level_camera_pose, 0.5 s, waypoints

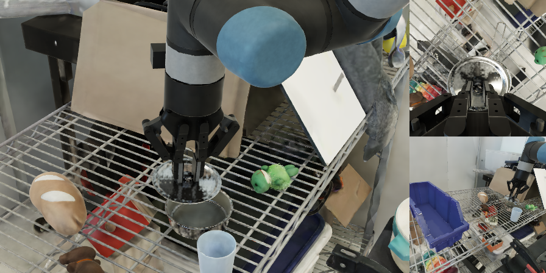R -24 465 618, -8 100 2, 97 7 22, 16. Camera 558, 0 55 83, 100 0 0
R494616404492600502597507522016

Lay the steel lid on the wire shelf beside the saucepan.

R472620423499600501598501522000
